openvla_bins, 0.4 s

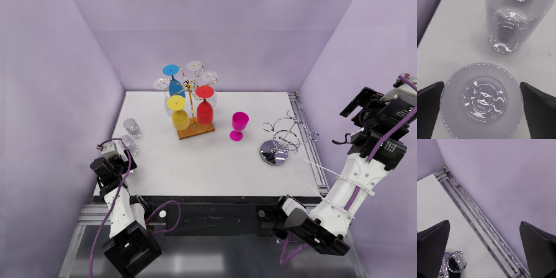R 513 -87 561, 58 -54 62, 80 52 -30, 85. L -420 110 836, -32 -45 84, 93 -32 18, 91. Camera 858, 0 -51 -86

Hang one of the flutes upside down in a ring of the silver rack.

128 128 128 128 128 128 239 128 128 126 128 128 128 254
